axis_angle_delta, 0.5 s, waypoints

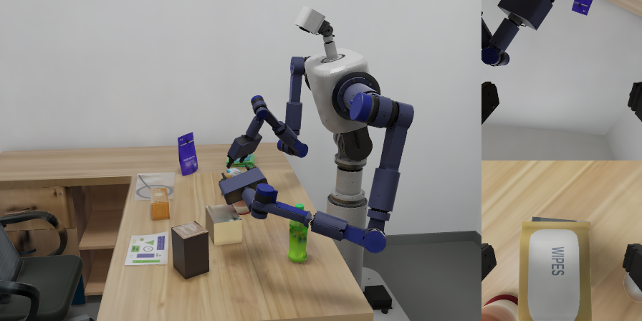R 359 -261 157, 35 -35 -87, -70 -71 0, 81. L 400 142 274, 16 -98 10, 94 12 -31, 81. Camera 562 1773 913, -10 -93 -34, -99 11 0

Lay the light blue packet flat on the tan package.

right position: 1.6 -2.2 1.5; rotation: -0.48 -0.82 -0.31 0.3; gripper: 8.2
left position: 0.0 0.0 0.0; gripper: 8.2
